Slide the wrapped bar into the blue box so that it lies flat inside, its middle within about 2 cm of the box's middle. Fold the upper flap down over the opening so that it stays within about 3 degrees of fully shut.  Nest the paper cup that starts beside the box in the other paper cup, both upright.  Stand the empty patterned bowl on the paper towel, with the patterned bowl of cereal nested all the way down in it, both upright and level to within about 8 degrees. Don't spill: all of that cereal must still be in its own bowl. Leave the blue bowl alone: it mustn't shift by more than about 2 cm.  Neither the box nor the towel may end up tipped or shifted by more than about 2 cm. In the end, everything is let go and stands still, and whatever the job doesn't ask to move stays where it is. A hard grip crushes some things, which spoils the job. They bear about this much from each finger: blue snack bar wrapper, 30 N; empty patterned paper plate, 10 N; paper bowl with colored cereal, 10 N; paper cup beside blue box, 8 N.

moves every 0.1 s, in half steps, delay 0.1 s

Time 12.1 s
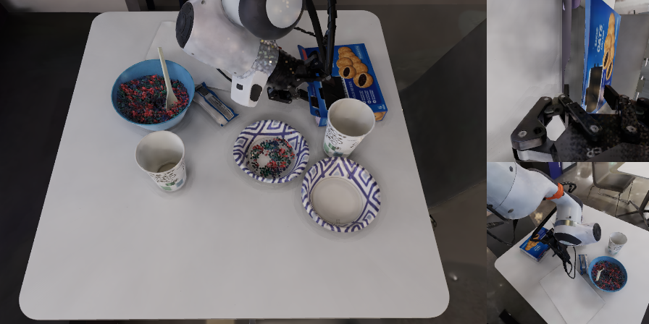C563 R545658374576564513563423506060e519531447

R527488465494506492500
R524488465494506492500
R523488467494506492500
R523488467494506492500
R523488467494506492500
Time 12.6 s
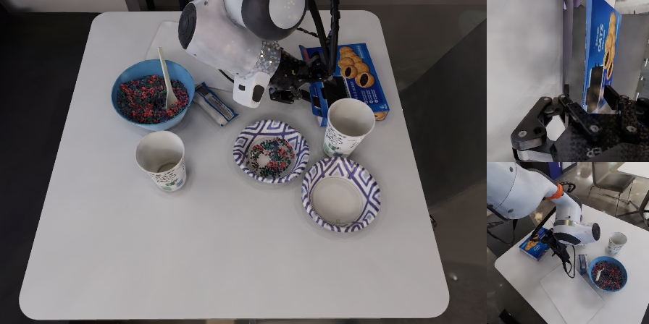C563 R546659374576564513563423506060e519531446

R523488467494506492500
R517488470495504493500
R508490478495502496500
R500492487
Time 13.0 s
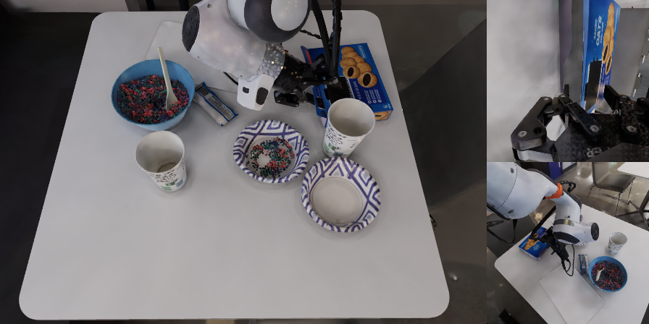C563 R549658371578562510562422506060e519532446

R497492495
R496492499
R496494502
R496496505
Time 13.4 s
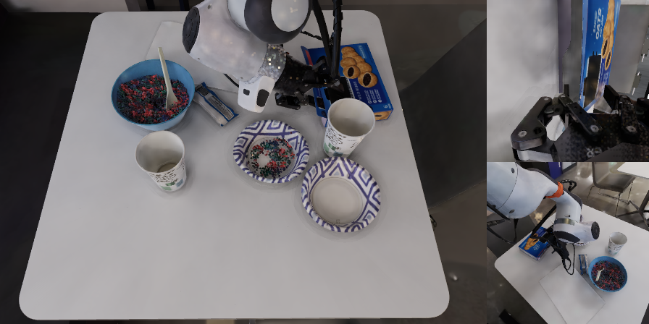C563 R549658369578562509561421506060e519532446

R496496505
R496496505
R496496505
R496496505
R499496504
R501496506
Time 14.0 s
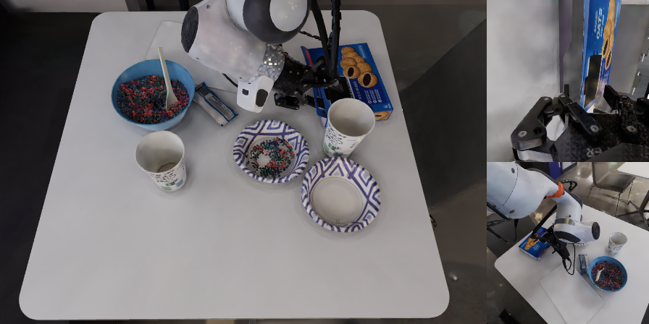C563 R548658369578562509561421507060e519532446

R501496506
R502496504
R492488504
R482482503
R482470500501494496500
R486460498502488491500
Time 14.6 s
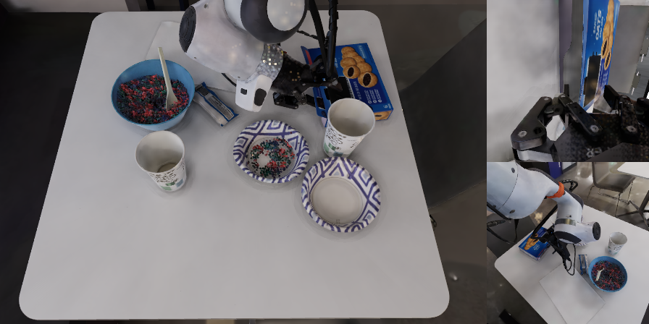C563 R547657369579561509561421507060e519532446

R492466491503490490500
R492480485502492491500
R494496482504494493500
R498508480504494493500
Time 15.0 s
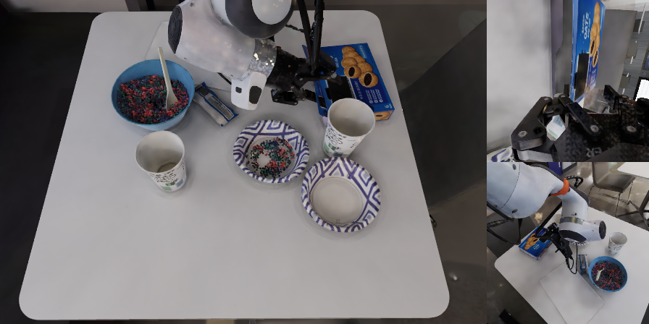C563 R546650368582556511555417508060e516532446

R501514477504496493500
R501516480505496494500
R500514484505498497500
R500512487
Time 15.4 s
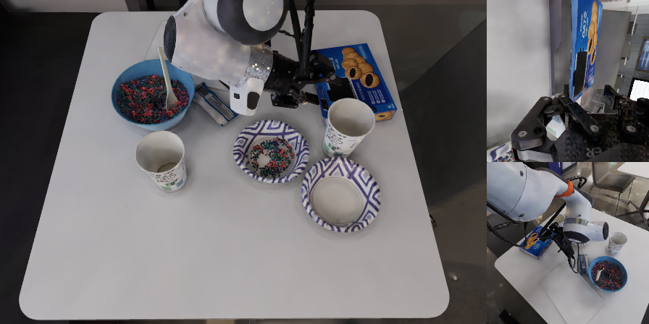C563 R546650366584553512552415509060e515535445

R501510490
R502508491
R501508493
R499510494
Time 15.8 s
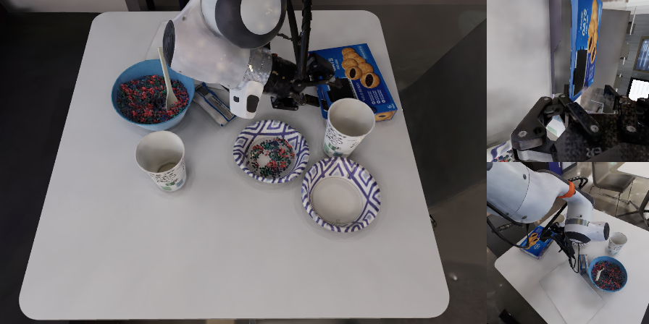C563 R546650365585552512551415509060e514537445

R498510499
R497506500
hold
hold
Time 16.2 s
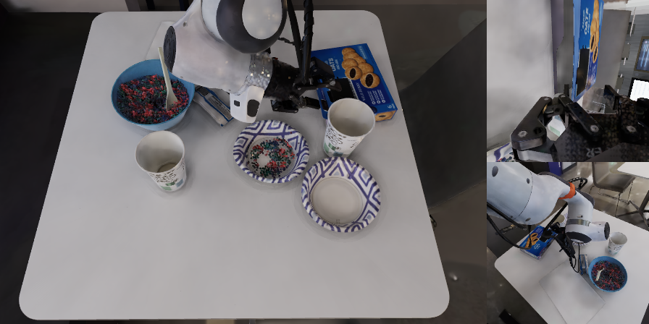C563 R546652365584552514552415507060e514539444

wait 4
R506500502
R510504501
R514506502
R519508503
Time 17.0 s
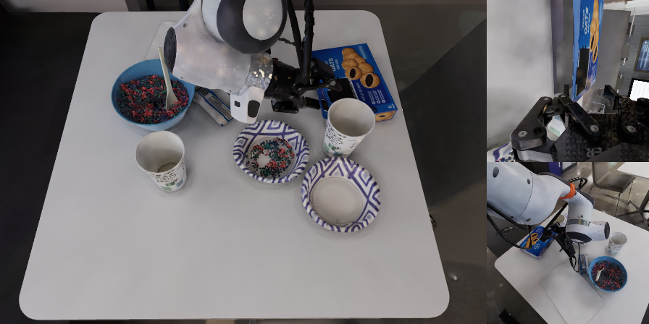C563 R547652365584552514551415508060e513539444

R520512504
R522514505
R522518505
R522520505
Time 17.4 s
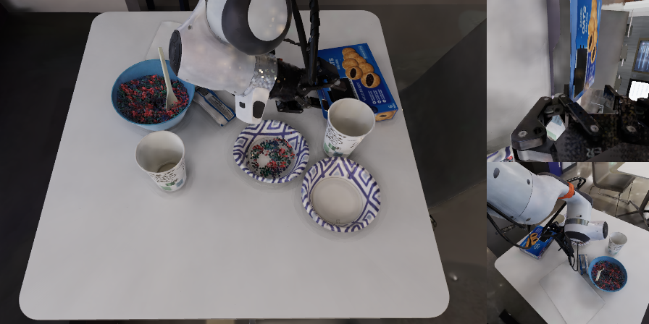C563 R549652365585551515550414508060e514540444

R522520505
R522522505498502506500
R516520503498504506500
R516518503498504506500
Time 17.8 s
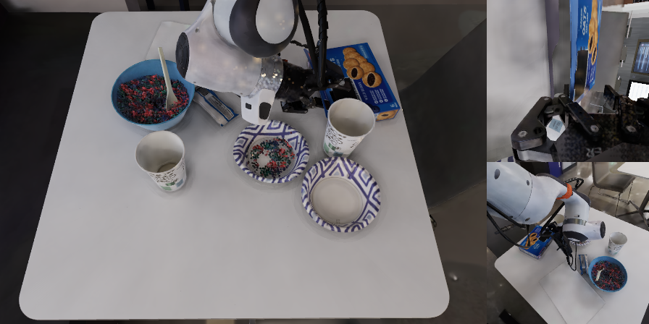C563 R552653366585551516550414508060e515540444

R514518502497504503500
R514518502497504503500
R514518502497504503500
R511518499496504505500
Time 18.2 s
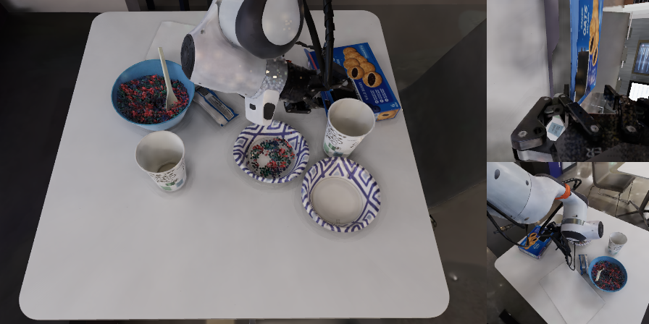C563 R553654366585551516550414508060e516540444

R510516498496504505500
R507514498496504505500
R504512498497504503500
R504512498497506503500
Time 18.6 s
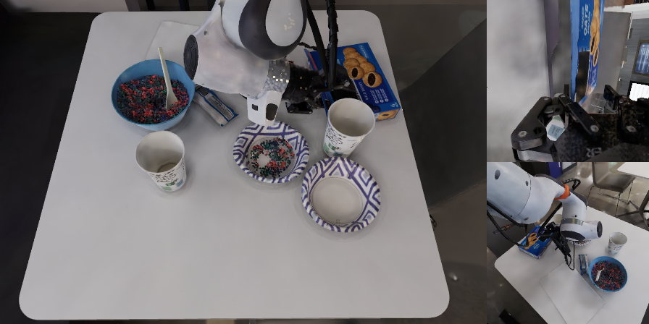C563 R554654367584551516550414508060e516540444

R504512498497506503500
R504510498497504503500
R507502498
R504498498
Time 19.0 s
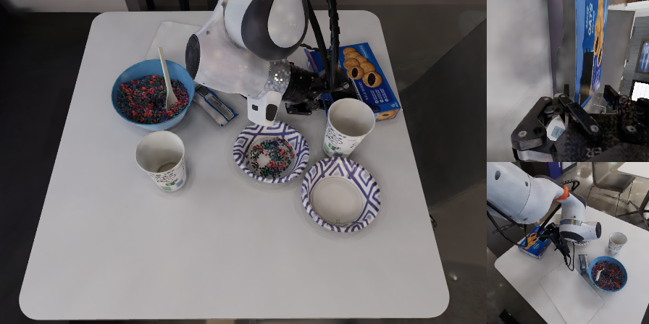C563 R555656367584552515552415507060e516540444

R501496498
R497494500
R494494501
R496494502
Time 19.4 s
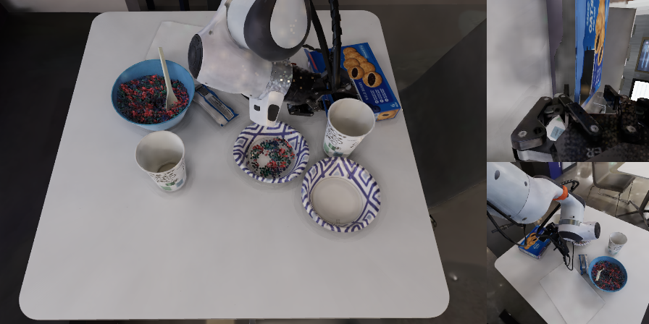C563 R555657366584552514552415507060e517540444

R497494503
R500496503
hold
hold
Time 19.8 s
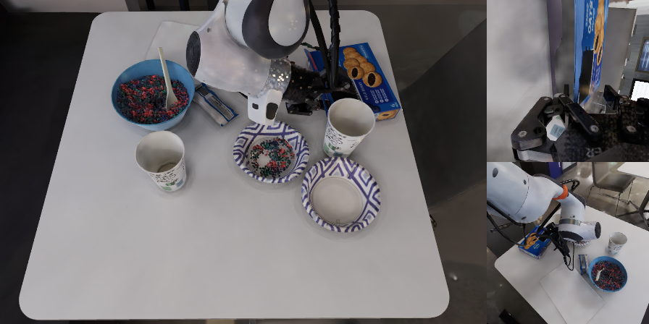C563 R555656366584553514552415508060e517539444

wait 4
R502504501
R503506503499500502500
R503510503
R504514501499500504500
R503516497498502506500
R501516496498502509500
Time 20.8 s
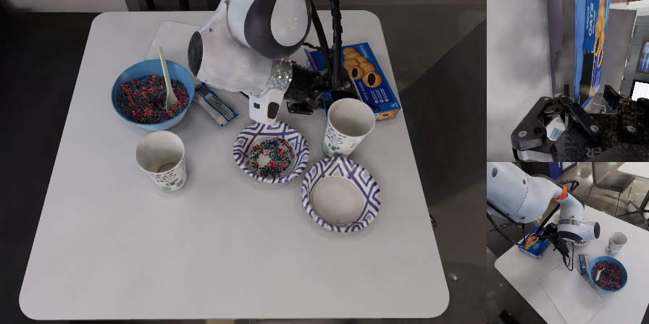C563 R555657367583553514553415508060e517539444

R500516497498502509500
R497518497497502510500
R496520499498502512500
R494522498498500512500
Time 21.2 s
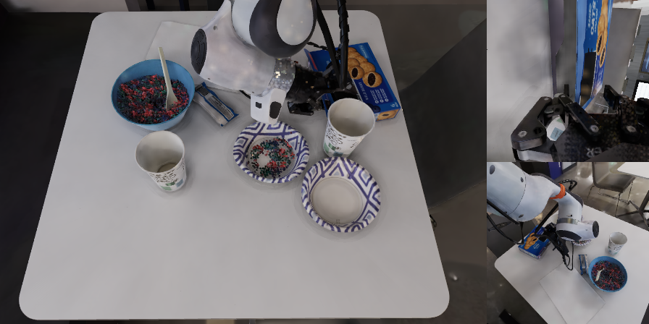C563 R556657367582555514555417509060e519538444

R491524498498500512500
R491524498498500512500
R490526499498500512500
R492526501500500513500
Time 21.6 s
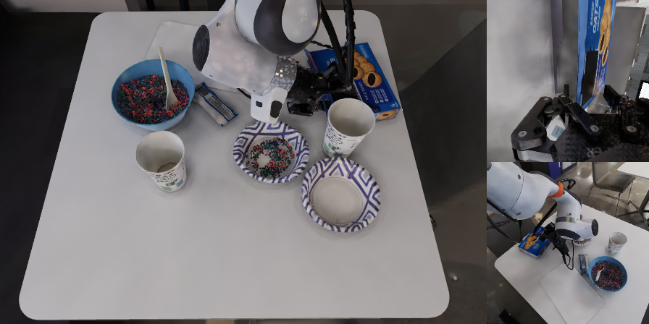C563 R555658366581558513557418509060e520538444

R493522502500500513500
R495518503501500511500
R495514503499498510500
R495510503501498508500
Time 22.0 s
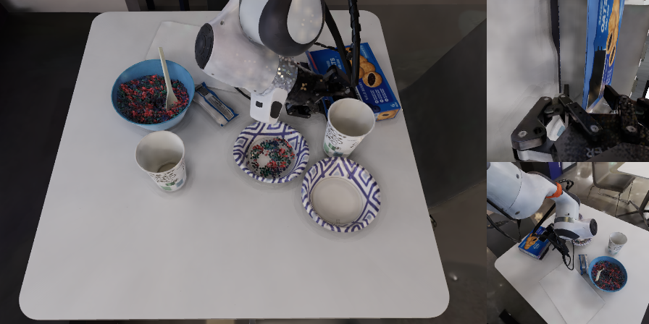C563 R554660366578561512560421510060e521537444

R495508503501498508500
R493508502501498508500
R493508502501498508500
R493506502501498506500
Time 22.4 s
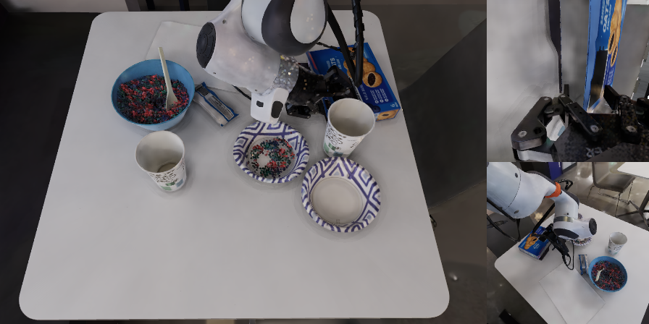C563 R554661366577562511561422510060e521537444

R491506505
R491504505
R486504507503502503500
R482504509
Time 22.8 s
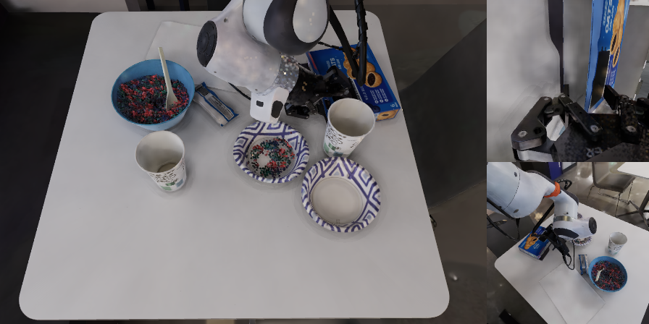C563 R554661366576564512563423511060e522537444

R477504509
R473502511
R470502511
R470502511501504498500
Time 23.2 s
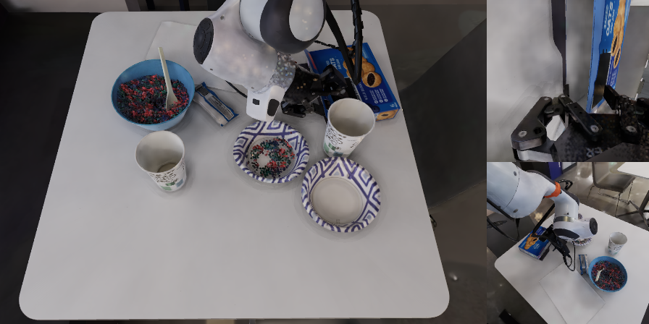C563 R551661367576564511564423510060e521536444

R468502513
R471504512
R477502509
R481500507
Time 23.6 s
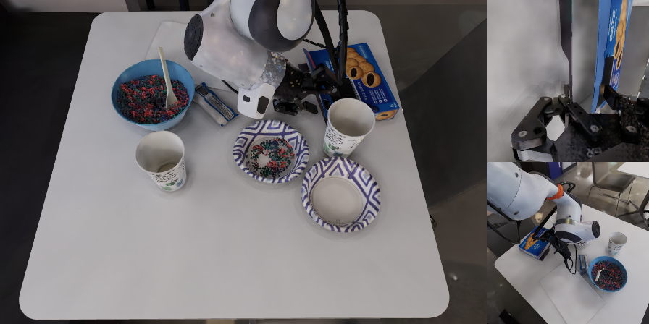C563 R547662368576565511564424508060e520535445

R484498507498500499500
R486498507
R486498507
R486498507
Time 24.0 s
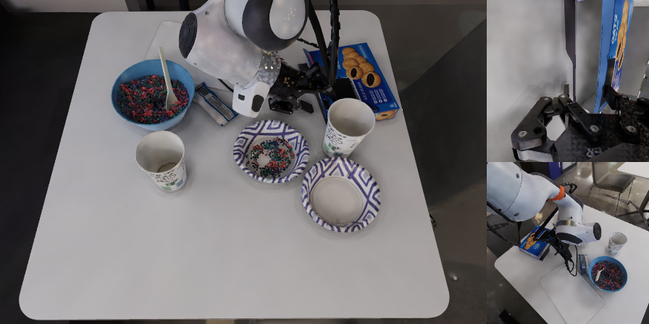C563 R545662369576565510564424507060e519535445

R489498504
R492498504
R495498503
R496498502
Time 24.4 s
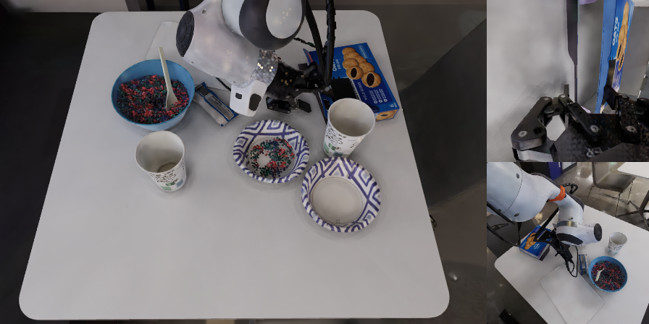C563 R544662369575565510564424507060e518535445

R496498502
R496498502
R497498503
hold
hold
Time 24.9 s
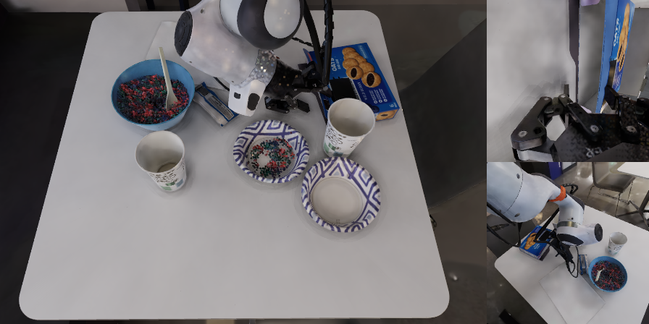C563 R543662369575565510564424508060e518535445

R504498501
R504498501
R504498498
R504498498
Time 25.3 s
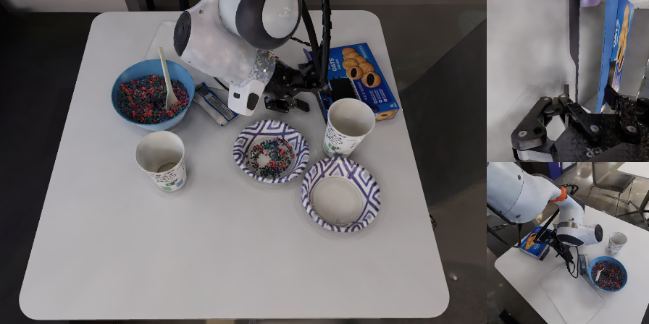C563 R543662369576564510564424508060e517535445

hold
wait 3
R497478497
R497458497
R492434501503508503529
